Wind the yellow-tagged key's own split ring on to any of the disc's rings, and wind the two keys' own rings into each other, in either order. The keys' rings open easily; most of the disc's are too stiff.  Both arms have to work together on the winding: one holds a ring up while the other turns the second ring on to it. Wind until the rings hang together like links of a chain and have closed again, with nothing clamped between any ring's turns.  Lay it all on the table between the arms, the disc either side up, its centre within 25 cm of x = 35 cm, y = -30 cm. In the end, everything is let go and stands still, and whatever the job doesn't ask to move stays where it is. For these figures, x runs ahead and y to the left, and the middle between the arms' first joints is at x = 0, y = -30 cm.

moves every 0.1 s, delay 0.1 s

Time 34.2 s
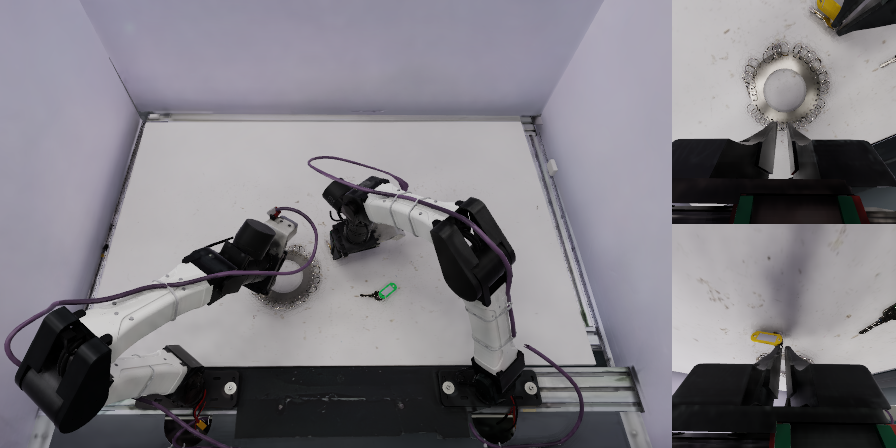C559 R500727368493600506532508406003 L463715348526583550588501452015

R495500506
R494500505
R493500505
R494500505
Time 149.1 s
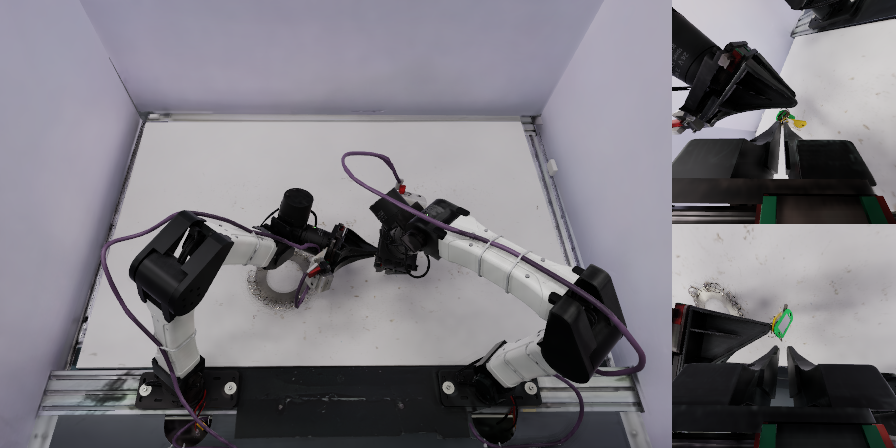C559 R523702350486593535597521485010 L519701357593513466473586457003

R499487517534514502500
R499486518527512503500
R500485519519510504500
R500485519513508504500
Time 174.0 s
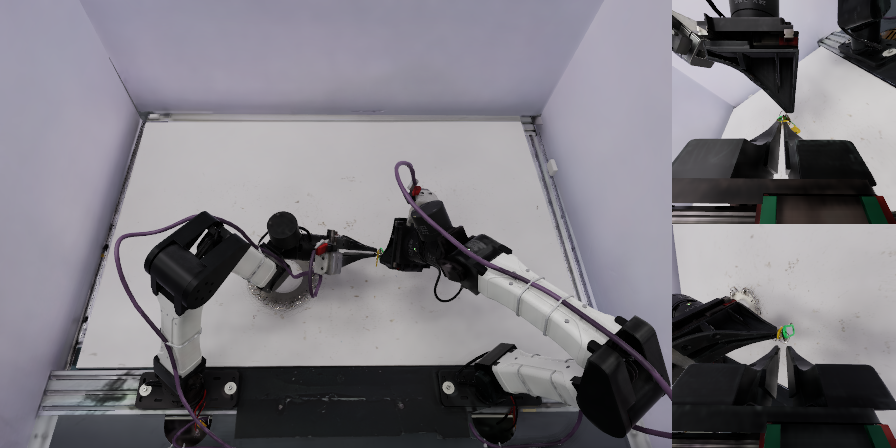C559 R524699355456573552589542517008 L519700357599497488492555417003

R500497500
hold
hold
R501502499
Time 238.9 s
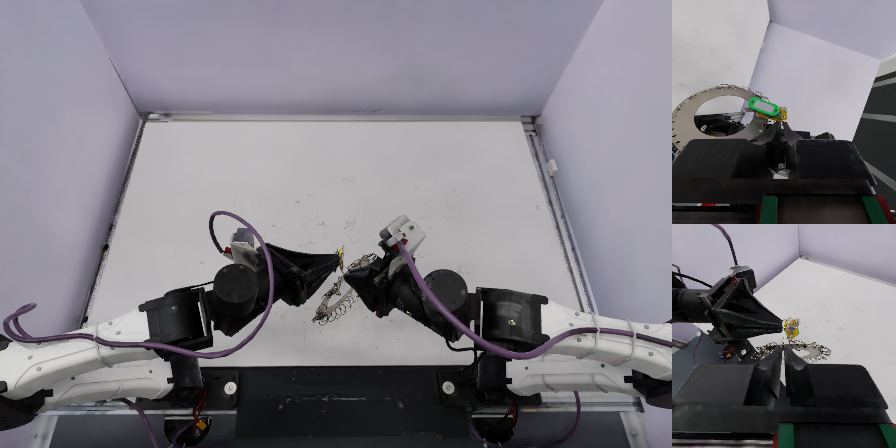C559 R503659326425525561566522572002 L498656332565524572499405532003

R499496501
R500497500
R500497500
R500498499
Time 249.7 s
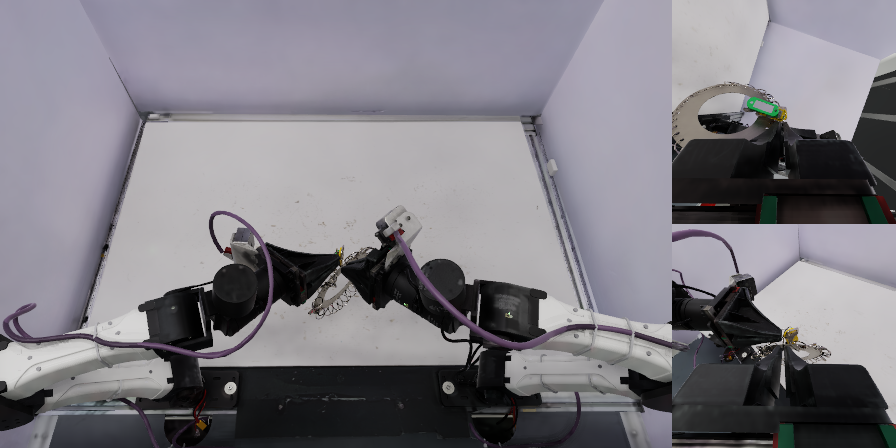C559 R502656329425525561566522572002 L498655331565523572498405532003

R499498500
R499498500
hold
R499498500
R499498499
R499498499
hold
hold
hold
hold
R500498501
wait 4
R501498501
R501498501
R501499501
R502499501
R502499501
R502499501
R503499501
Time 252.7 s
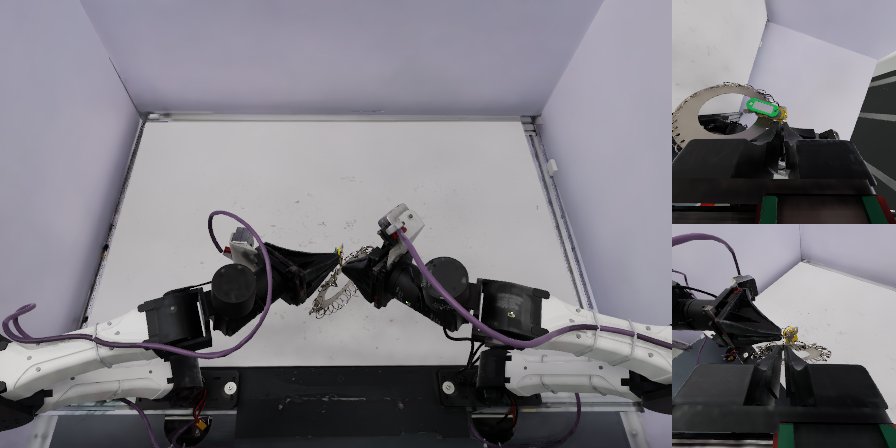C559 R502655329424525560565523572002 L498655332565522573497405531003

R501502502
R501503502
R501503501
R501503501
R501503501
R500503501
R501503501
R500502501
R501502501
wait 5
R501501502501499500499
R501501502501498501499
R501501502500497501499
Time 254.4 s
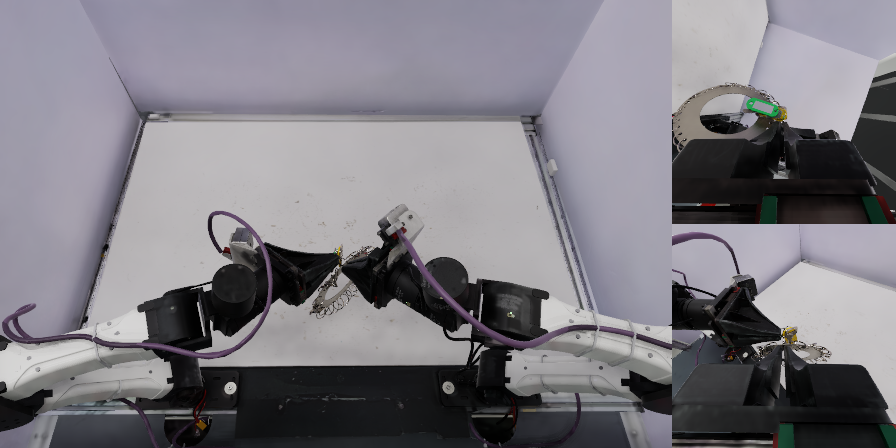C559 R502656329424524560565523573002 L498655332565523573498405532003

R502500503
R502500503501498500499 L500498500501501499498
R502501503
R502501503502499500499 L501499499502502499498
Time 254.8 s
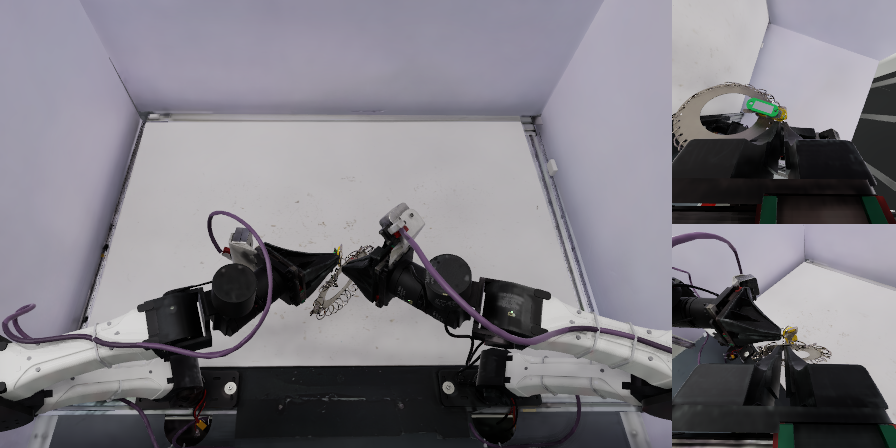C559 R502656329422523558562524575002 L498655332565523573498405532003

R502501503
R502501503
R502501503
R502502503
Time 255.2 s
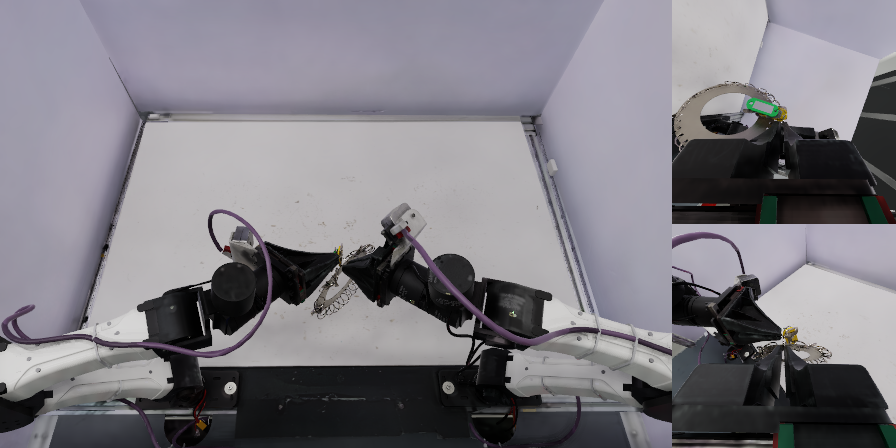C559 R503656329421522557561524576002 L498655332565522572498405531003

R502503502 L501502499
R501503502 L501503499
R501503502 L500502499
R501502501 L500502499
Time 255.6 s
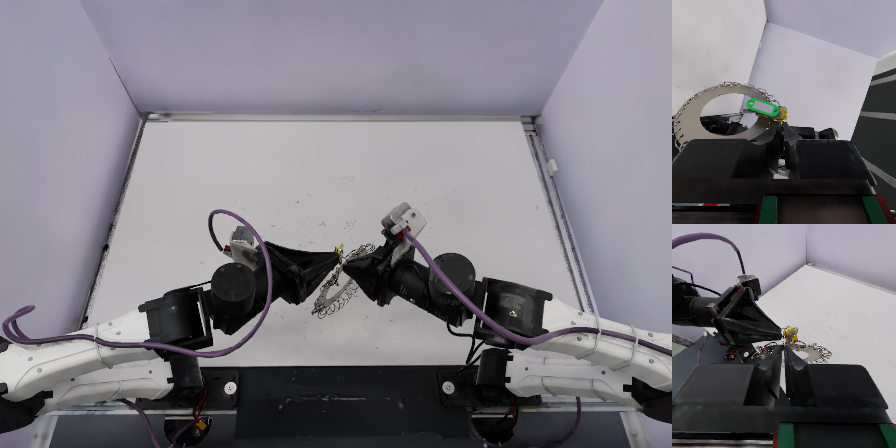C559 R503656329421522557561523576002 L498655332565521573498405530003

R501502501 L500502498
R501502501 L500502498
R501502501 L500501498
R501502502 L500501498
R500502502501500500499 L500501498500502501498
R501502502
R502501502501499500499 L500501498501503500498
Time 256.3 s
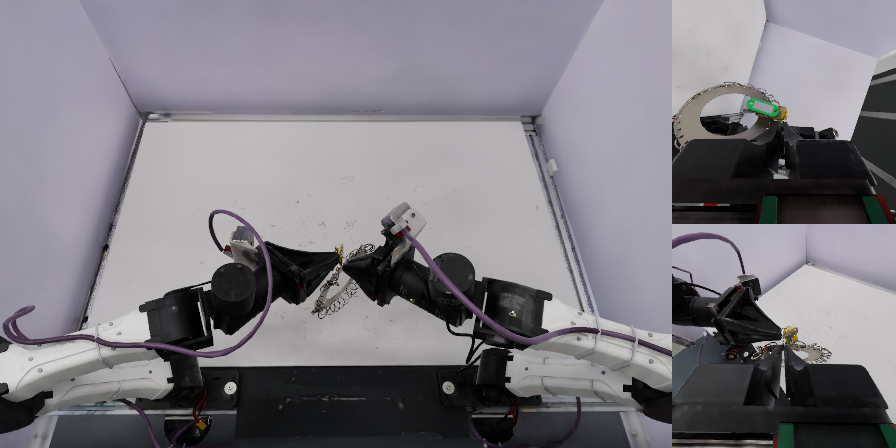C559 R503657329421522557561523576002 L498656332566522572498405530003

R502500502502499501499 L500499498501503500498
R501499503 L500498498502503499498
R502498504 L500497499
R501497504 L500496499
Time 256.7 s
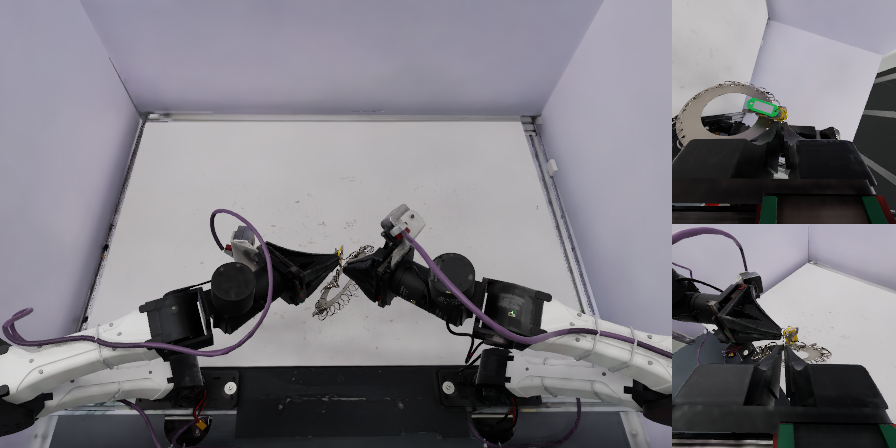C559 R503658329420522555559523577002 L498657332567522571500405530003

R502496504 L500495499
R502496504 L500495499
R502496504 L500495499
R502496504 L500495499
R501496504 L500494499
R501495504 L500495499
R501495504499500498499 L500495499
R500495504496499494499 L500494499
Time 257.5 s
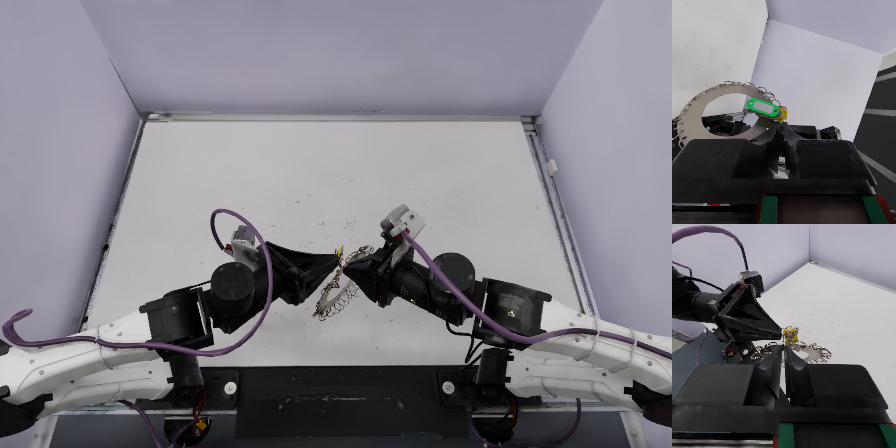C559 R503658329419522555559523578002 L498657332567522571500404529003

R500495505494498491499 L500495499
R499495505492498488499 L500494499
R500495504492498488499 L501494498
R500496503491499488499 L502495497
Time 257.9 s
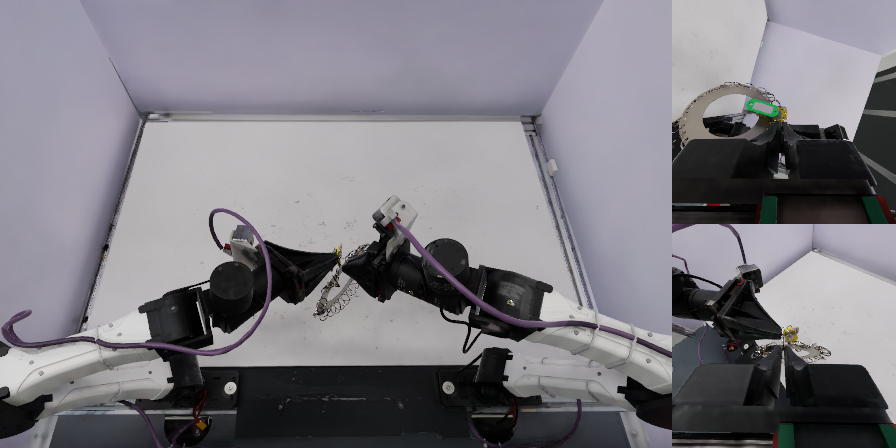C559 R502657330420532550558522578002 L497657333566521572499404529003

R500497503491499488499 L503495496
R500497503491499488499 L503495496
R500498503493499491499 L503495496
R500498502496500495499 L503495495500503499498
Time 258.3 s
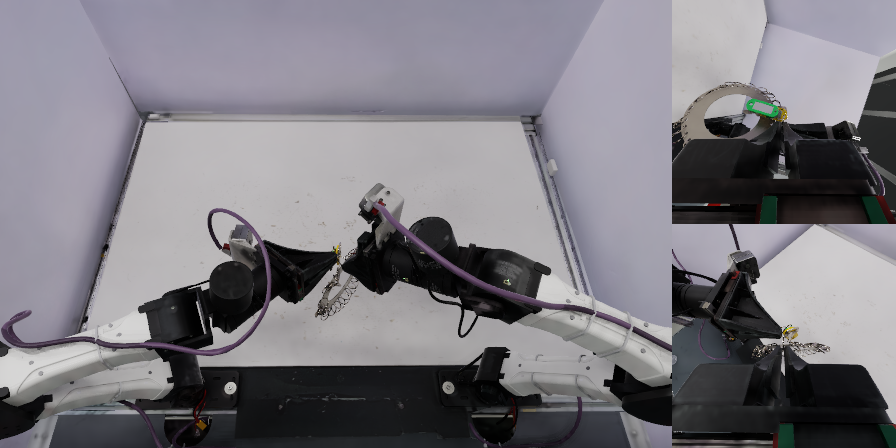C559 R502657331424547545559522578002 L497657333565521573499404529003

R500498502 L504495495500503499498
R500498502 L504495495500503498498
R500498502 L504495495500503498498
R500497502 L504495495500503498498
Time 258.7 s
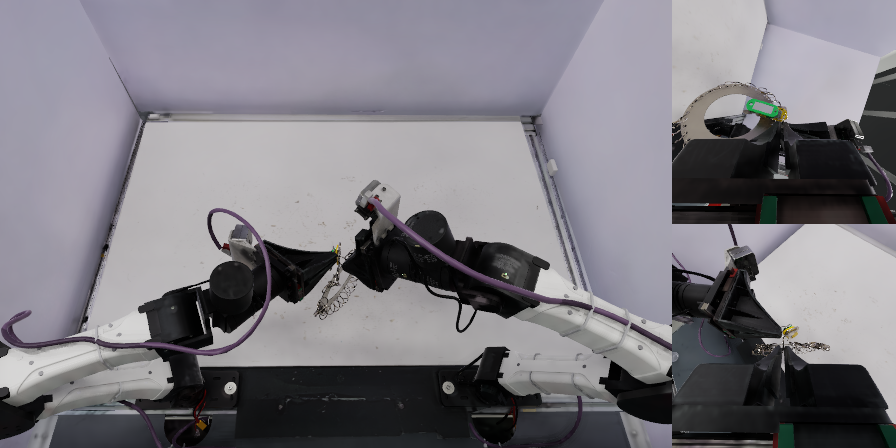C559 R502657331424548544559522578002 L497657333565521573500404529003

R500498502 L504495495500503498498
R500498502 L504495495500503498498
R500498502 L504495495500503498498
R500498502 L504495495500503498498
R500498502 L504495495500503498498
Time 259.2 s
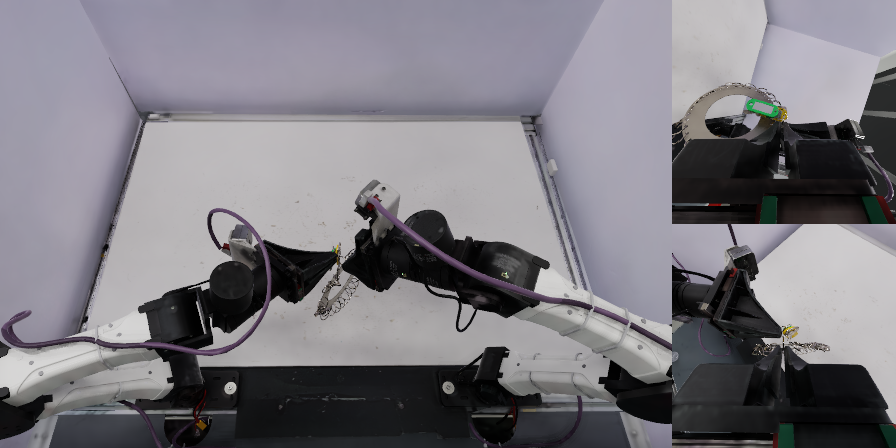C559 R502657331424549544559522578002 L497657333565521573500404529003

R500497502 L504495495500503498498
R500498502 L504495495500503498498
R500498502 L504495495500503498498
R500497502 L504495495500503498498
R500498502 L504495494500503498498
R500498501502502503499 L504495494500503498498
R501498501504503506499 L504495495500503498498
R501498500506503509499 L504495495500503498498
R502497500508504511499 L504494495500503498498
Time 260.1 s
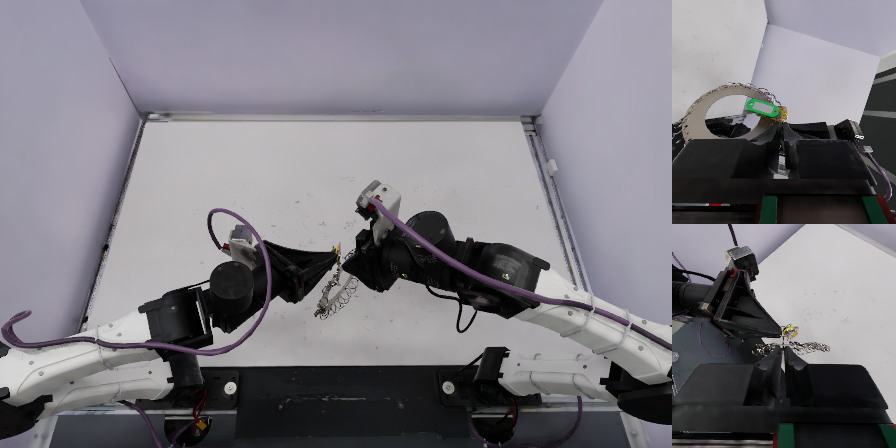C559 R502657330423546544558523578002 L497657333566522572500404529003

R501496501510506513499 L503493495500503498498
R500496503511507514499 L502493497
R499496504511507515499 L502493498
R499495505511507515499 L501492499
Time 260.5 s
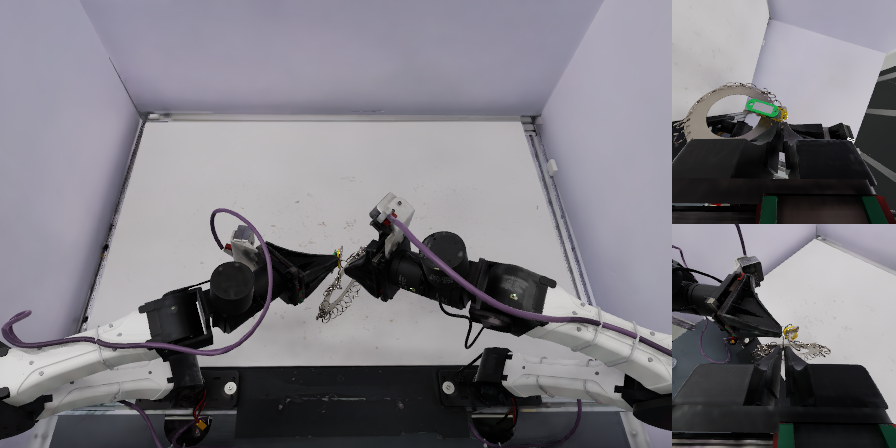C559 R503658329420535548557523579002 L498658332567522570501404529003

R499494506511508515499 L501492499
R499494506511508515499 L501492500
R499494506511508515499 L501492500
R499494506511508515499 L500492500
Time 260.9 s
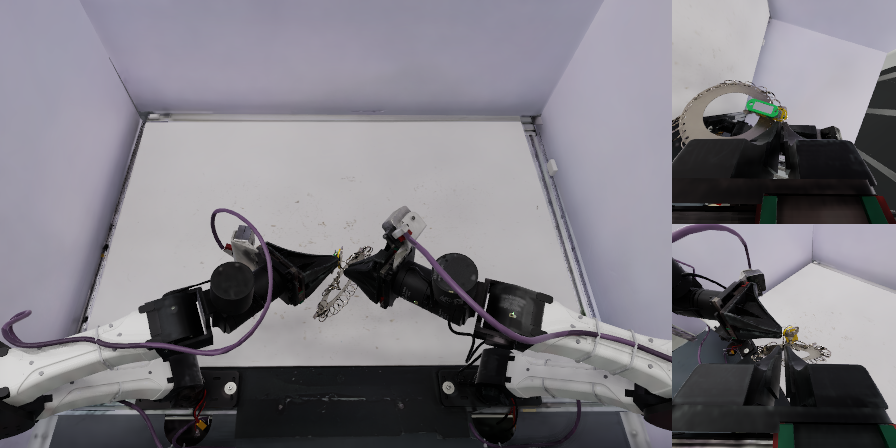C559 R503659329418518554557523579002 L498658332568523570501404529003

R500493506511508515499 L500492500
R500493505511508515499 L501492500
R501493505511508515499 L500492500
R502493505511508515499 L500492500
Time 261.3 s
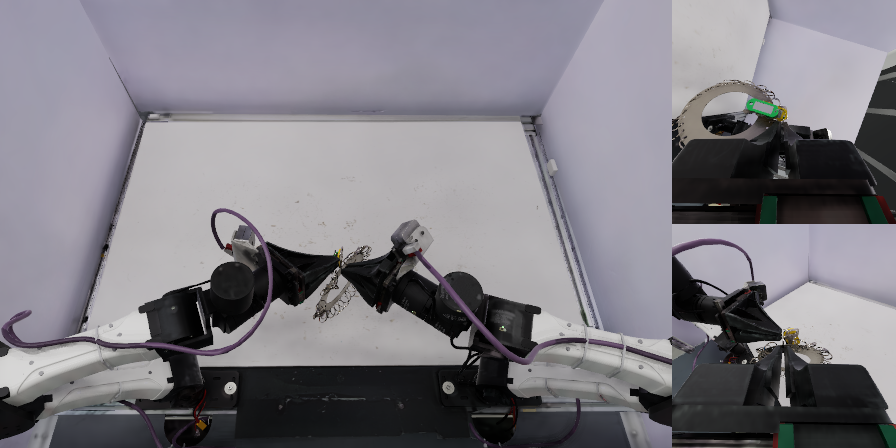C559 R502659329418504557557522579002 L498658332568523570501404529003

R502493505508506511499 L500492500
R502493504505505508499 L500494500
R503494504502504504499 L500495500
R503498504501504503499 L500498500
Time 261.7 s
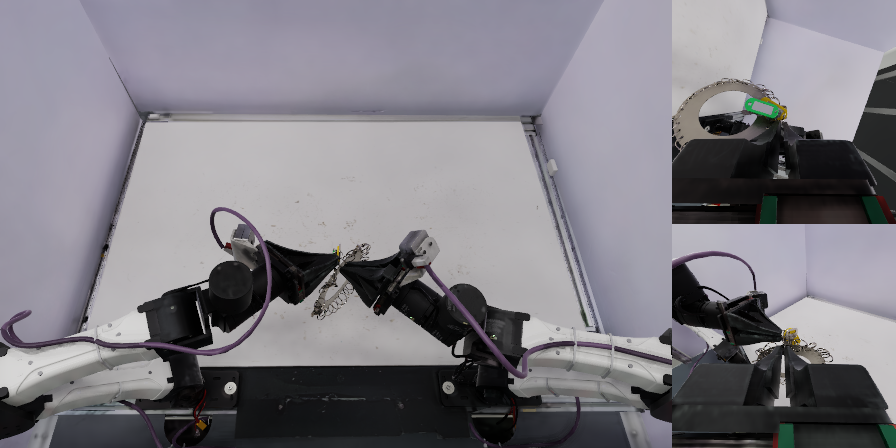C559 R502657329420491559556522580002 L498655332568520570499404528003

R502501503501504501499
R502502503500504501499 L500502500
R502502503500504501499 L500502500
R502502503500504501499 L500503500
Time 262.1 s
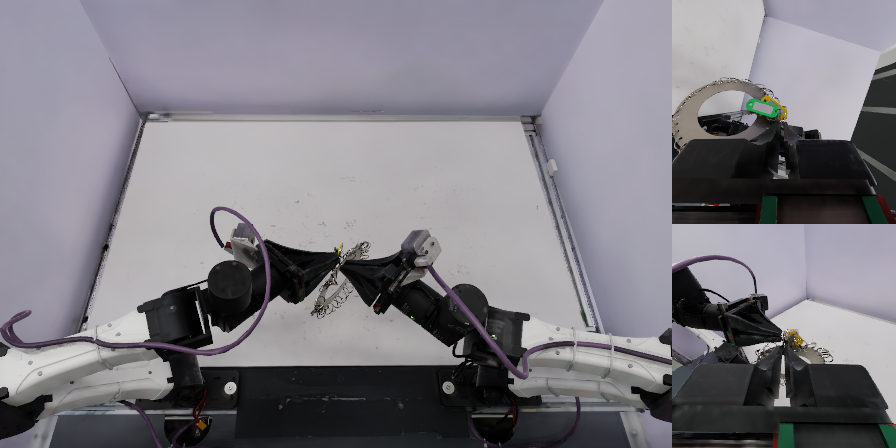C559 R502657330420490559556522580002 L498655332568520570499404528003

R502503503500504500499 L500503499
R502503503500504500499 L500503499
R502504503500504500499 L500503500
R502504503500504500499 L500504500
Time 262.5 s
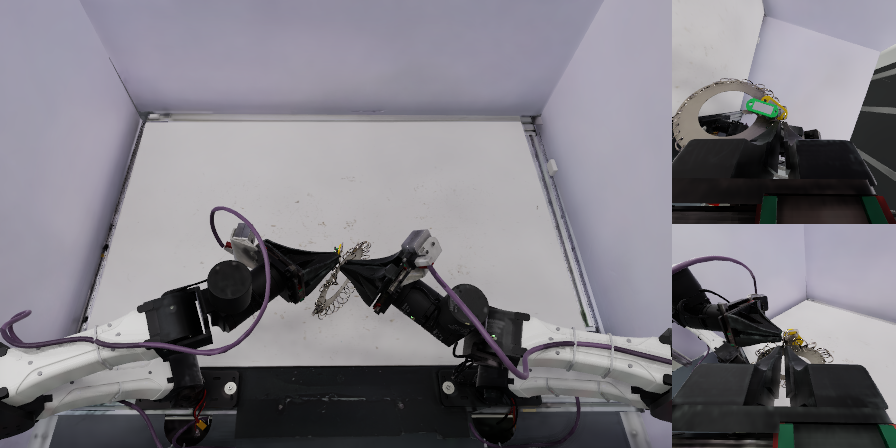C559 R502657330420490559556522580002 L498655332568519570498404528003

R502504503500504500499 L500504500
R502504503500504500499 L500504500
R502504503500504500499 L500504500
R502504503500504500499 L500504500
R502504503503503497499 L500504500
R503504503506502494499 L500504500
R503504503509501491499 L500504500
R503503503510500488499 L500504500
R503503503511499487499 L500504499
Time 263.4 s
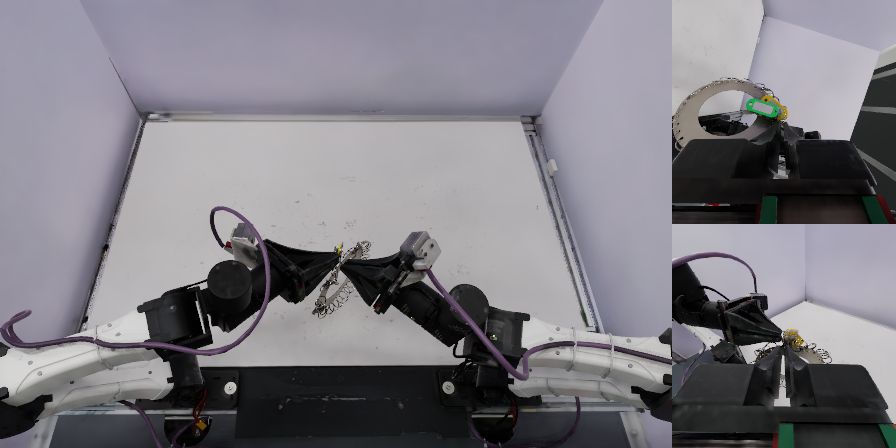C559 R502657330420490559557515581002 L498655332568519570498404528003

R504503503512499485499 L499504500
R504503503512499485499 L499504500
R504502503512499484499 L499504500
R503502503509500488499 L499504500
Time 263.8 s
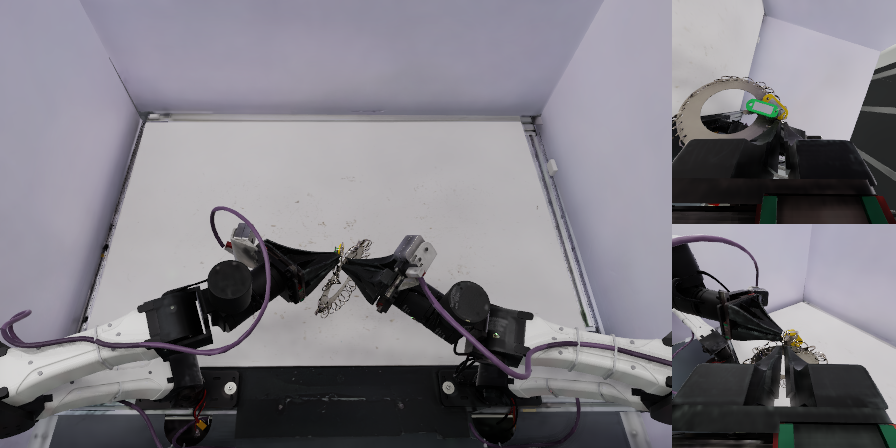C559 R503657330417492556556502583002 L498655332568520570499404528003

R503503502506500491499 L499504500
R503503502503501494499 L499504500
R503502502502501495499 L499504500
R503503502501501496499 L499504500
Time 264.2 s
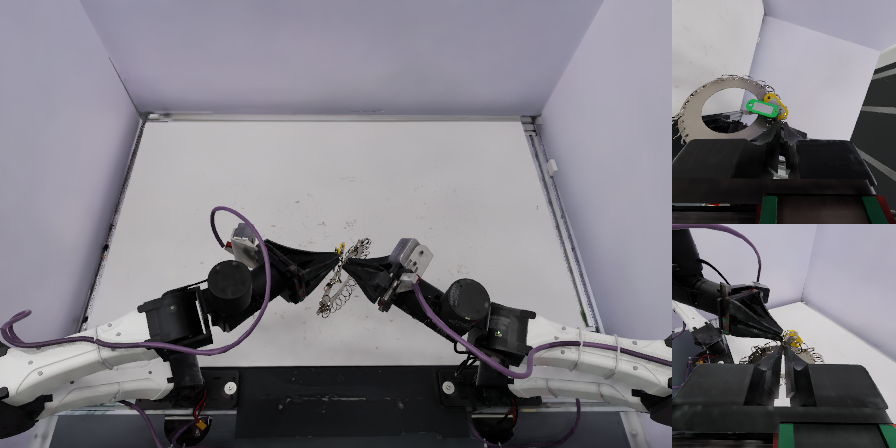C559 R503657330416494555555493583002 L498655332568520570499404528003

R503502502500501496499 L499504500
R503503502500501497499 L499504500
R503503502500501497499 L499504500
R503503503500502497499 L499504500
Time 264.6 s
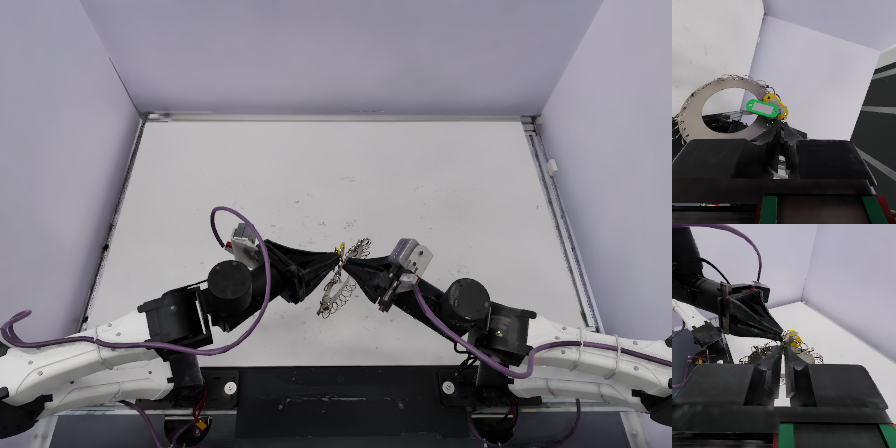C559 R503657330416494554555493584002 L498655332568520570499404528003

R503503502500502497499 L499504500
R502502503499502497499 L499504500
R501502503498502497499 L499504500
R501501504497502497499 L499504500
R500501505496502498499 L499504500
R501501504495503498499 L499504500
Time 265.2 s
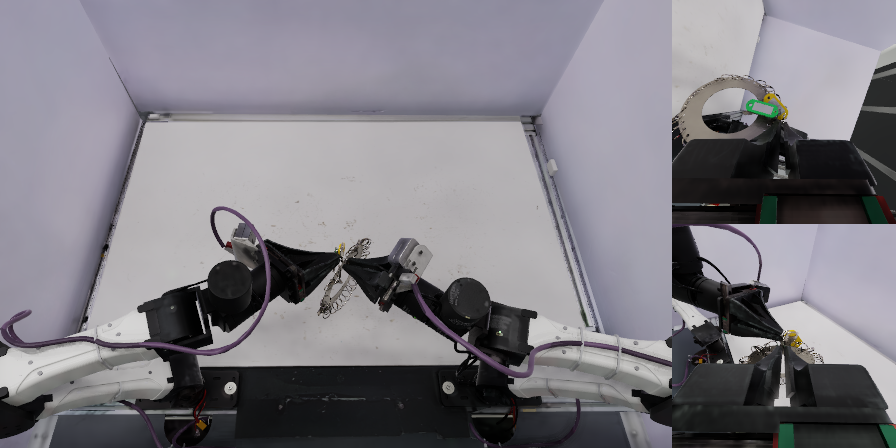C559 R503657330416495554554493584002 L498655332568520570499404528003

R502501503495503498499 L499504500
R503500502496503498499 L499504500
R503500502496503499499 L499504500
R504500502496503499499 L499504500
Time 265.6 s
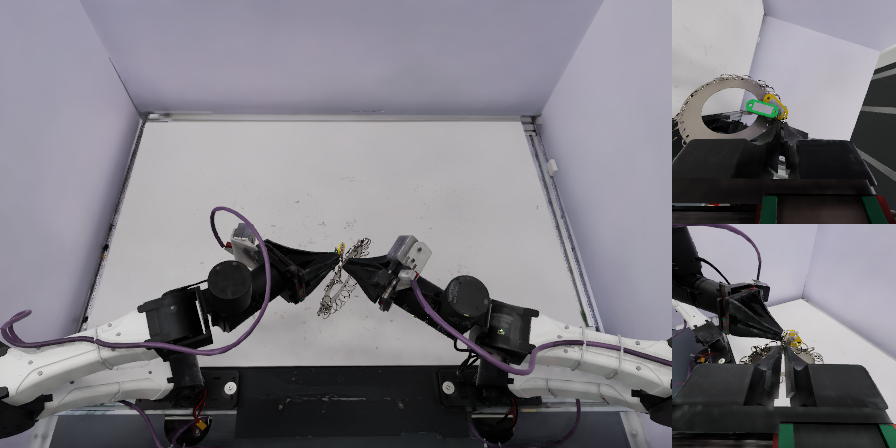C559 R503656330416497554554494584002 L498655332568520570498404528003

R505500502496503499499 L499504500
R504500502496503499499 L499504500
R503500503496503499499 L499504500
R503500503496503500499 L499504500
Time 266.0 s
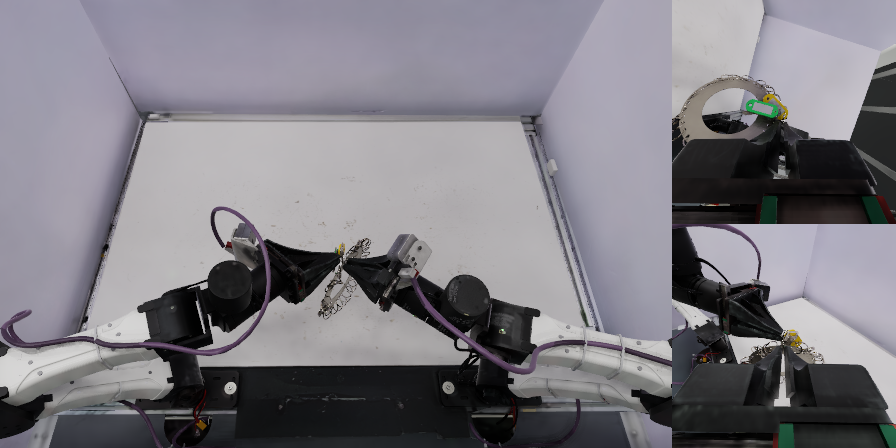C559 R503656330416498554554496584002 L498655332569520570499404528003

R502501504496503500499 L499503500
R502501504497503500499 L499503501
R502500504497503500499 L499503501
R502500504498503500499 L499503501
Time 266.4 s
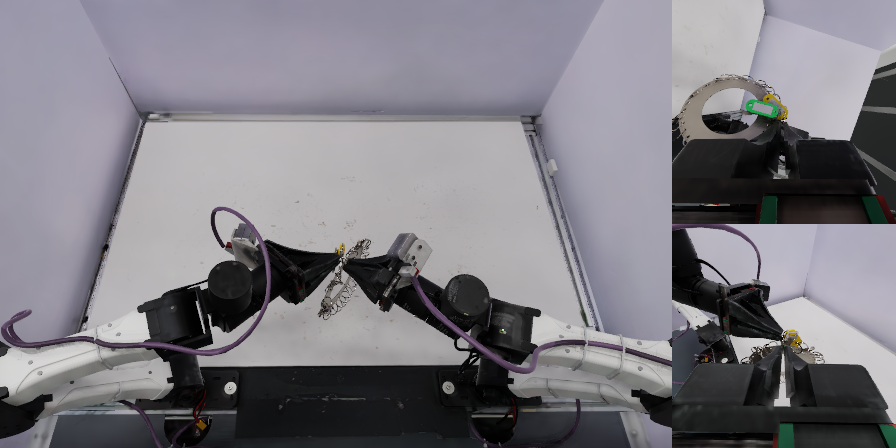C559 R503657330416499554554497584002 L498655332569520570499404528003

R502500504498503500499 L499503501
R502500504498503500499 L499503501
R502500504498503500499 L499503501
R502500504498503499499 L499503501
R502500504499503499499 L499503501
R502500504499503499499 L499502501
